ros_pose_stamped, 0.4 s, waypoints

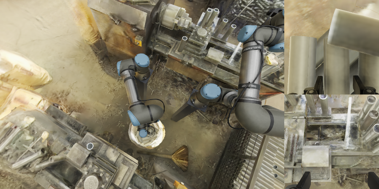R 370 -339 1333, 46 -1 -89, -1 -100 1, 88. L -416 33 459, 19 3 -98, 17 -99 0, 50. Camera -538 -6 2007, 30 16 -94, 47 -88 0
right_pose: {position: {x: 0.3696, y: -0.3392, z: 1.3327}, orientation: {x: 0.971, y: -0.005, z: 0.239, w: 0.004}}
right_gripper: {position: 0.0876}
left_pose: {position: {x: -0.4161, y: 0.0331, z: 0.4589}, orientation: {x: -0.992, y: -0.083, z: -0.095, w: 0.008}}
left_gripper: {position: 0.0499}

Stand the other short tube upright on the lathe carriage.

left_pose: {position: {x: -0.4109, y: 0.0343, z: 0.4412}, orientation: {x: -0.991, y: -0.088, z: -0.097, w: 0.009}}
left_gripper: {position: 0.0500}
